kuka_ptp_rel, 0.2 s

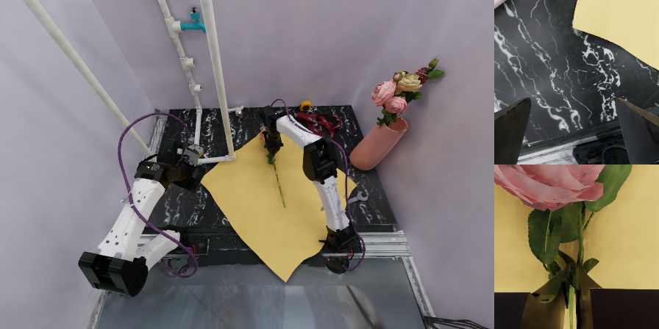R joints 28 139 123 -65 3 19, 427 -83 32, 17 2 -98, 14 -99 1, 5. L joints -10 59 56 -58 0 18, 218 278 160, 48 -7 -87, -43 -89 -16, 86. Camera -122 25 852, 51 2 -86, 0 -100 -2

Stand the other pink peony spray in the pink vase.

R: PTP_REL {A1 0.62, A2 -8.53, A3 -5.38, A4 1.22, A5 3.32, A6 0.80}
R: GRIP(0.0)
